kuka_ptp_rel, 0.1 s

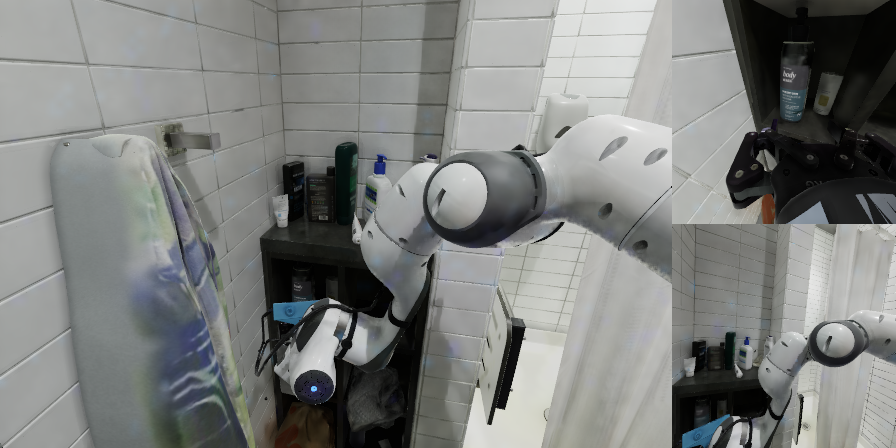R joints 34 70 16 -84 -140 121 -29, 610 491 71, 94 15 -31, 16 -99 0, 88. Camera -140 386 663, 92 3 -38, 4 -100 0

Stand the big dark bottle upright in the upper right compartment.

PTP_REL {A1 -0.10, A2 1.91, A3 -0.21, A4 4.37, A5 0.42, A6 2.20, A7 -1.69}
